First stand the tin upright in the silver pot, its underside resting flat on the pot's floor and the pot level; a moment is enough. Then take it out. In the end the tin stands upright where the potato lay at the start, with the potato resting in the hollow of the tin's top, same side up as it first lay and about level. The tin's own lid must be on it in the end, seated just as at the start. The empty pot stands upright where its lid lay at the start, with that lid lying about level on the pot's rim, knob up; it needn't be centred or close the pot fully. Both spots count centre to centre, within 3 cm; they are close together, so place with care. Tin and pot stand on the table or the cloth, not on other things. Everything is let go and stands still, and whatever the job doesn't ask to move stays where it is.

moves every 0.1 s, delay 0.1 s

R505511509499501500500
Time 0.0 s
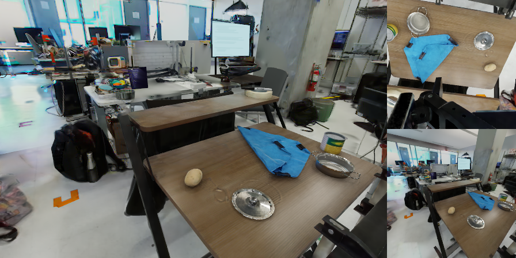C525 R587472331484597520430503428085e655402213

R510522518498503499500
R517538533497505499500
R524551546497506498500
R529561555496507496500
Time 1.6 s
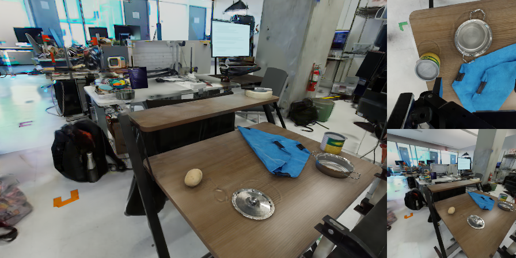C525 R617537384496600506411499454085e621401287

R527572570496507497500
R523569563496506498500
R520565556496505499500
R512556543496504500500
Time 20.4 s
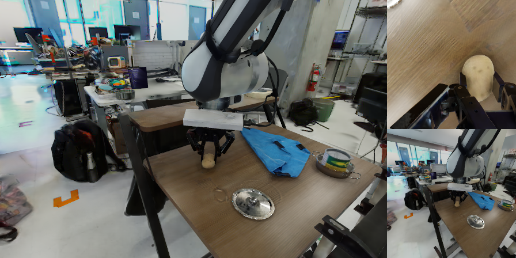C525 R514586377501600500401501514030e568450298

hold
hold
hold
hold
R501499498499501500540
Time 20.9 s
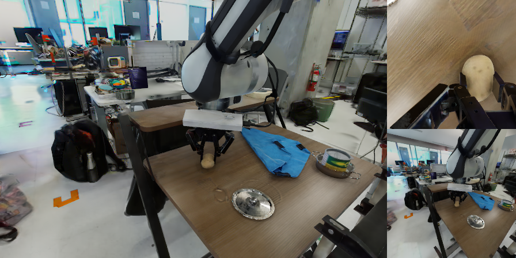C525 R513585377500600500401500514030e568451298

R501498498499501500540
R501485499499501500540
R501473500500501501540
R513464502501500502538
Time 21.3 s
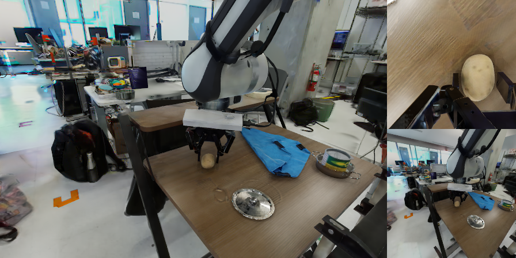C525 R513585377500600501401500514051e569450298

R526458502502499502530
R555462499501495501521
R578468494500492500512
R594474489499490499500
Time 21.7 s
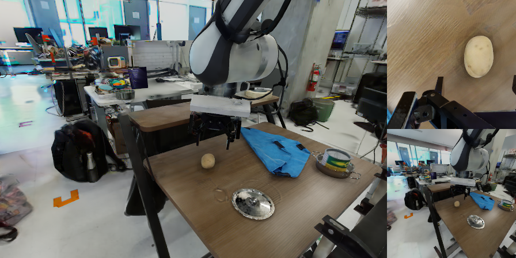C525 R519576381497600503401497513083e572442298

R600478484499490498500
R599478480499489499500
R595478477499488499500
R593478476499488499500
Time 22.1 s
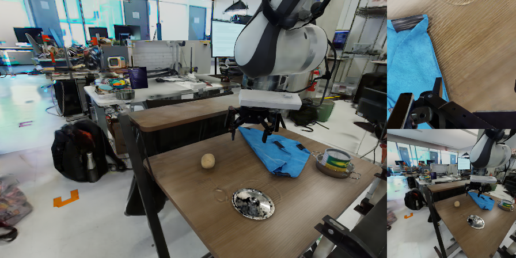C525 R550572384499600504400499504085e583429301

R592478477498488499500
R591478478498488499500
R591478479499487500500
R588479479499487500500
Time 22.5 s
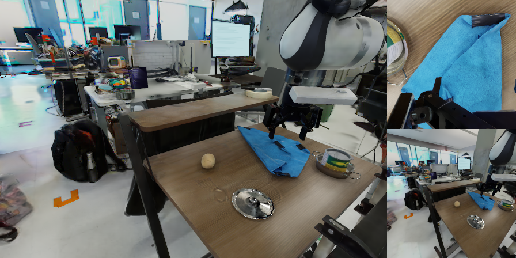C525 R578569383500600503400500495085e595421302

R585481479499488500500
R572486481499489500500
R560491483500490500500
R539500484500491500500
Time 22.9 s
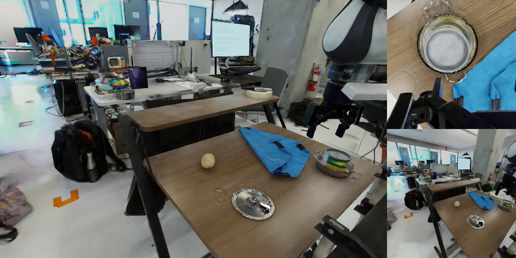C525 R602566381500600502401500487085e606415304

R523507485500493500500
R509511483498494499500
R503514483497496499500
R501511486498496499500
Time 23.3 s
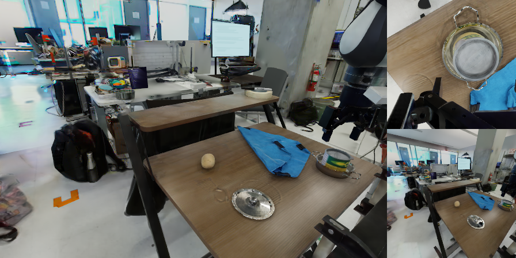C525 R608568379499600501401499483085e610415305

R502508489498497499500
R504504492499497499500
R505501494
R505500495
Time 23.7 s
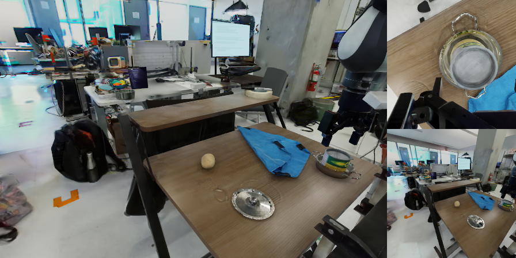C525 R607570377499600500402499482085e610416306

R504500495
R504500495
R503500495
R502499497
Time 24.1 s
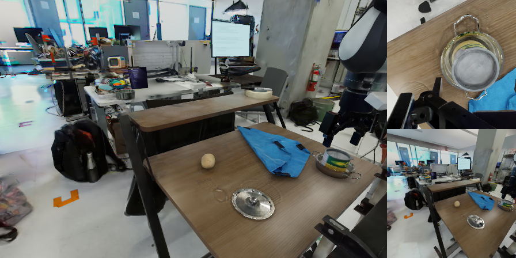C525 R608571377500600500402500481085e610416306

R501498498
R501498499
R500497500
R500497500
R500497500
R500497500
R500498499
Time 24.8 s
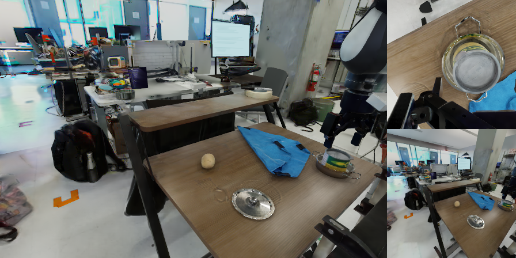C525 R608571376500600500402500480085e610416306

hold
hold
hold
hold
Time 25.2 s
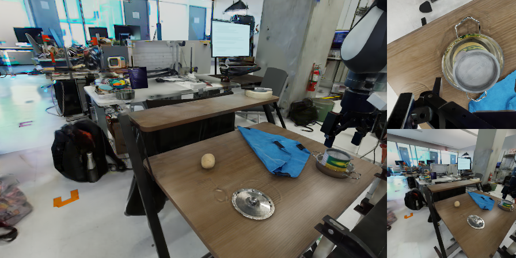C525 R608570376500600500402500480085e610416305

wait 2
R499507504502500500500
R499513507503500501500
R499514508503500501500
R498519505
R499522502500501500500
R498523501
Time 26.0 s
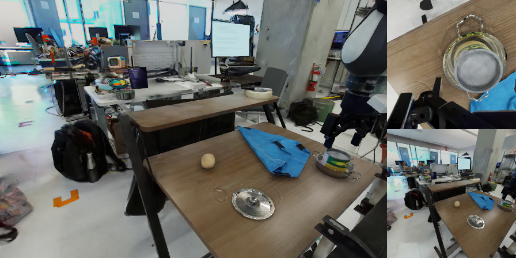C525 R609572377500600502402500480085e610416306

R497522502
R496520504500501501500
R496520505
R496519506499501501500
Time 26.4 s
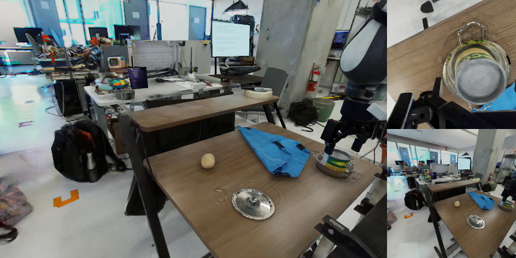C525 R609575375501600500402501479085e610418308

R497518506
R497516507
R496514507
R496511507
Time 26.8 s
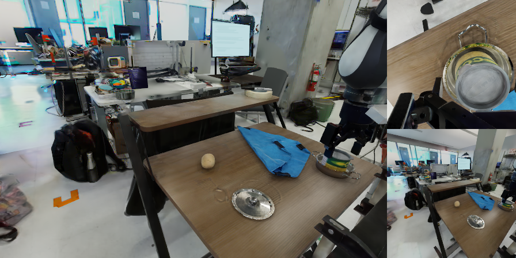C525 R609578374501600499402501479085e609420309

R496510507
R496510507
R496509506
R498507505
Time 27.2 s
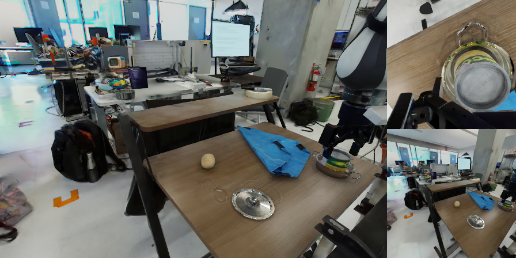C525 R609579375501600499402501480085e609421310

R499504503
R500501502
hold
hold
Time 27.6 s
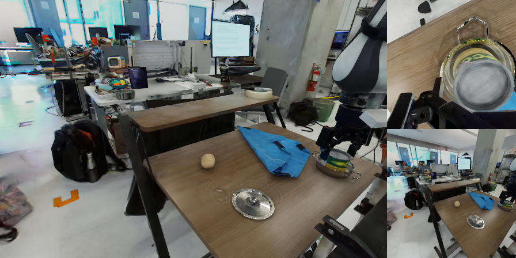C525 R608581376500600499402500480085e609423311

R500498499
R500498499
R500498498
R500498498
R500498498
R500498498
R500498498
R500498498
R500498498
R500498498
R500498498
R500498498
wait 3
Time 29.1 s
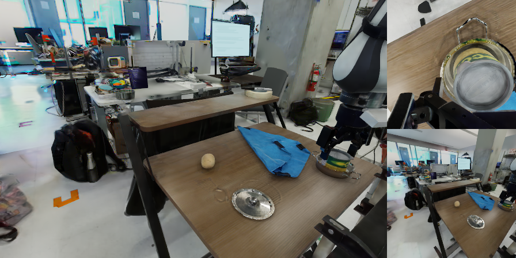C525 R608580376500600500402500480085e609422311

hold
hold
hold
R500501501500500500460
R500501501500500500460
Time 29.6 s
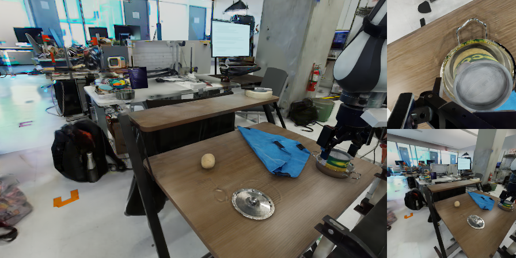C525 R608580376500600500402500480084e609422311

R500501501500500500460
R500501501500500500460
R500501501500500500460
R500501501500500500460
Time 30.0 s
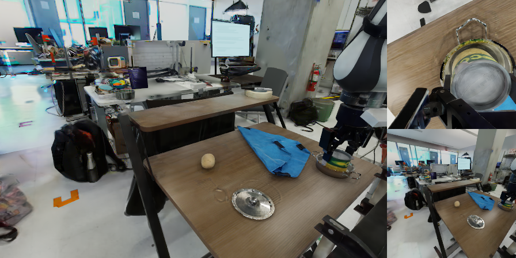C525 R608580376500600500402500480065e609422311

R500501501500500500460
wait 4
R500488496498500500490
R501475492496500499490
R495463491497500499490
R490453490497500499490
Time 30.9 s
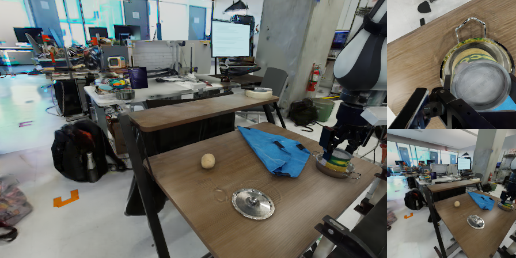C525 R608578376500600499402500480064e609421310

R476459488
R465468486499501499490
R469480486
R467490484498502498490
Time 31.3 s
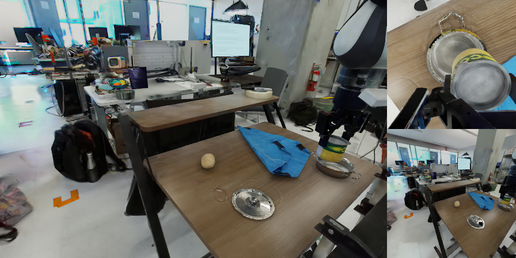C525 R600568376499600500402499479064e608415303

R467495485498502498490
R464497486498502497490
R460498486497502497490
R457498486497502497490
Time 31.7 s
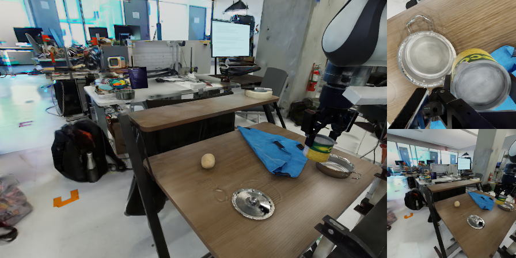C525 R587567372498600500402499478064e602414300

R458499488497502497490
R458500490497502497490
R458501491497503497490
R459503493498503496490
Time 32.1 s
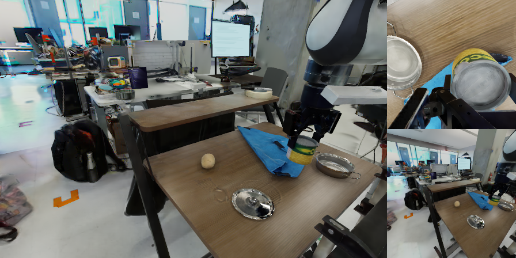C525 R572566368498600499402498478064e597414297

R458505493498502496490
R457506493498502496490
R458507494498502496490
R457506495498502496490
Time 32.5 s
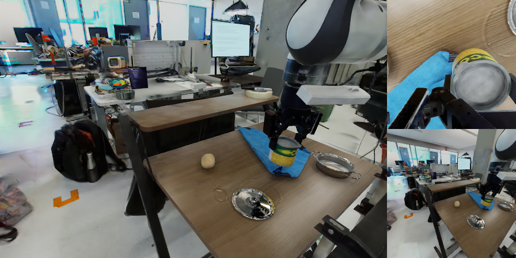C525 R560566365498600499402498479064e592415295

R456506495498502496490
R457506495498502496490
R456506495499502496490
R455507495499502496490
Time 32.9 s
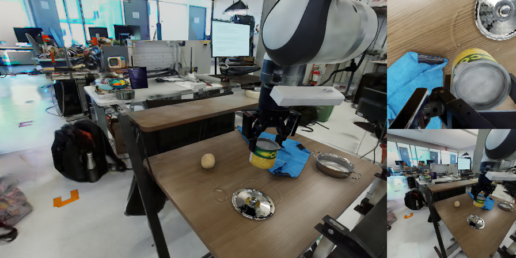C525 R545567362498600498402498478064e586418293

R456507495499502496490
R455507496499502495490
R455507496499502495490
R456507497499502495490
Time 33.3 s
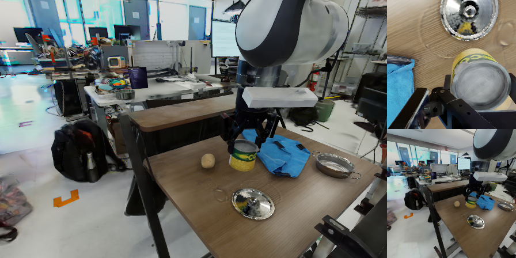C525 R530567359499600498402498478064e581422291

R455507497499502495490
R455507497499502496490
R455507498500502496490
R455511500501502496490
